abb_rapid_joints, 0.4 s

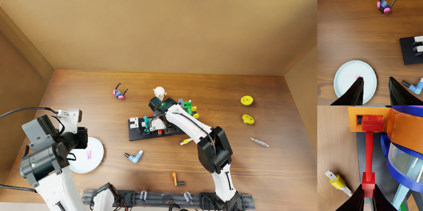R joints 39 125 104 -74 14 -60, 332 -26 81, 7 -24 -97, 99 16 3, 11. L joints 35 60 79 -74 16 28, 221 338 310, 63 6 -77, 4 -100 -4, 31. Camera 12 40 895, 49 1 -87, 3 -100 0
T_ROB_R: MoveAbsJ [39.4,124.8,104.3,-74.4,14.3,-59.6], vmax, fine, tool0;
T_ROB_R: g_MoveTo 11.3;
T_ROB_L: MoveAbsJ [34.7,59.8,79.3,-74.5,16.5,27.7], vmax, fine, tool0;
T_ROB_L: g_MoveTo 30.8;

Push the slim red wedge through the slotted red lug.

T_ROB_R: MoveAbsJ [39.4,125.0,105.2,-74.8,14.2,-59.7], vmax, fine, tool0;
T_ROB_R: g_MoveTo 0.0;
T_ROB_L: g_MoveTo 31.1;
